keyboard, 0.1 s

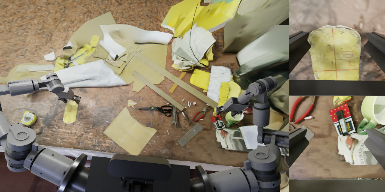R 517 1089 390, 1 100 0, 100 -1 -10, 74. L -490 1238 526, -1 100 0, 100 0 -7, 74. Camera 1257, 2 91 42, 100 -2 0

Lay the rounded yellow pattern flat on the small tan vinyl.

L> f1
